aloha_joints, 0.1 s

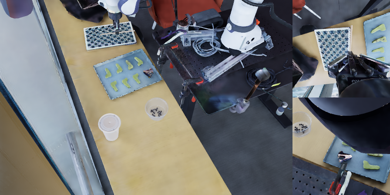R joints -36 45 2 -105 -8 151 -16, 527 -362 106, 0 -4 -100, 21 98 -4, 4. Camera 849 869 1241, -22 -54 -82, -93 38 0
[-0.630, 0.790, 0.035, -1.828, -0.134, 2.642, -0.276, 0.04]

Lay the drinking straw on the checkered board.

[-0.748, 0.989, 0.066, -1.480, -0.102, 2.471, -0.445, 0.00]
